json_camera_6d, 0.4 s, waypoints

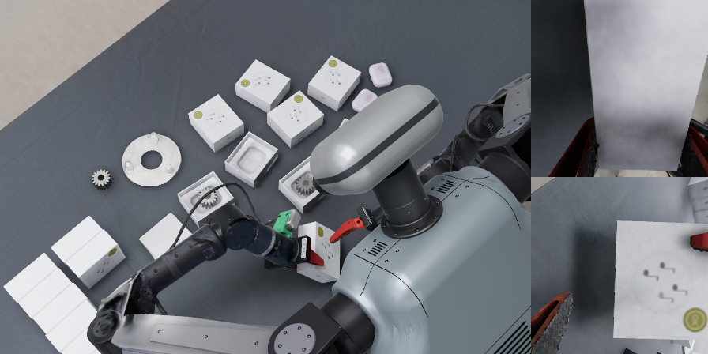R 172 144 1379, -72 60 36, -64 -35 -69, 91. L 90 181 1353, 65 38 66, 76 -25 -60, 46. Camera 1390, 0 -43 -90
{"right": {"position": [0.172, 0.144, 1.379], "rotation": [0.285, 0.719, -0.634, -0.638, -0.352, -0.685], "gripper": 0.091}, "left": {"position": [0.090, 0.181, 1.353], "rotation": [0.065, -0.893, 0.445, 0.760, -0.245, -0.602], "gripper": 0.046}}

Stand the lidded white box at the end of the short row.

{"right": {"position": [0.179, 0.137, 1.374], "rotation": [0.290, 0.711, -0.640, -0.638, -0.355, -0.683], "gripper": 0.092}, "left": {"position": [0.080, 0.176, 1.342], "rotation": [0.073, -0.898, 0.433, 0.760, -0.232, -0.608], "gripper": 0.000}}
